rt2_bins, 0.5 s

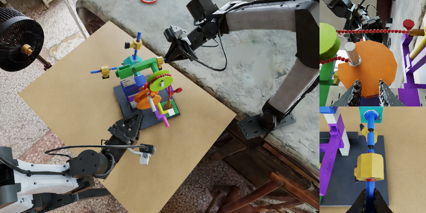R 297 -126 128, -6 86 -51, 100 6 -2, 8. L 120 24 161, 62 -79 2, 1 -2 -100, 21. Camera -83 15 709, 36 -10 -93, -32 -95 -2

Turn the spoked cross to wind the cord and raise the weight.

0 128 128 128 128 128 128 242 111 157 122 129 148 107 175
